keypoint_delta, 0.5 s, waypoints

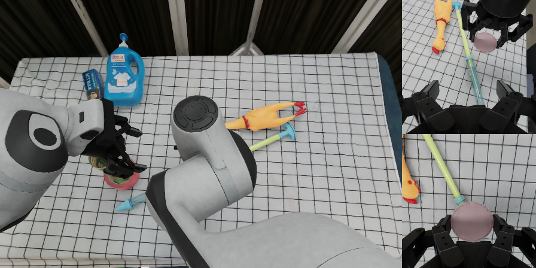R -3 691 168, 3 100 -2, -1 -2 -100, 61. L -153 617 194, 59 80 4, 21 -10 -97, 85. Camera 852, -1 93 36, 100 1 0

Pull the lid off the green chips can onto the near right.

R698584481494498463493501543 L705616496376559501338536480
